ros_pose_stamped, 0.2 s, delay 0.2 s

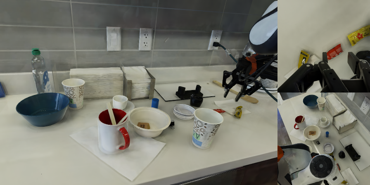R 443 -202 112, 19 -2 -98, 86 49 15, 42. Camera 219 495 407, 67 -60 -44, -64 -76 7
pose: {position: {x: 0.4426, y: -0.2020, z: 0.1124}, orientation: {x: 0.503, y: 0.859, z: 0.038, w: 0.089}}
gripper: {position: 0.0415}

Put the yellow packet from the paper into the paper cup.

pose: {position: {x: 0.4292, y: -0.2624, z: 0.0822}, orientation: {x: 0.548, y: 0.828, z: 0.047, w: 0.109}}
gripper: {position: 0.0421}
